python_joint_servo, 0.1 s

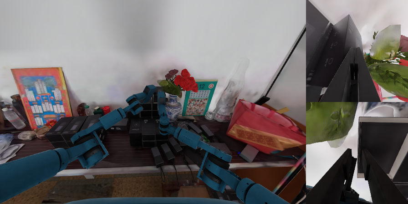R joints 152 -108 24 40 -43 -50 2, 795 -54 371, 100 3 0, 0 -1 -100, 18. L joints -143 -106 139 -51 6 29 -103, 832 -15 385, 83 -49 -25, -1 -48 88, 1. Torso joints 404. Base. Camera 55 -2 776, 85 0 -53, 0 -100 0
right.servo_j([2.654, -1.878, 0.421, 0.699, -0.748, -0.879, 0.029])
right.gripper.move(0.018)
left.servo_j([-2.502, -1.847, 2.426, -0.899, 0.111, 0.508, -1.798])
left.gripper.move(0.001)
torso.move(0.404)
base.move(0.000, 0.000, 0.000)

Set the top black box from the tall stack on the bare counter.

right.servo_j([2.675, -1.878, 0.380, 0.670, -0.718, -0.867, 0.066])
right.gripper.move(0.019)
left.servo_j([-2.511, -1.832, 2.460, -0.896, 0.111, 0.502, -1.836])
left.gripper.move(0.002)
base.move(0.000, 0.000, 0.001)
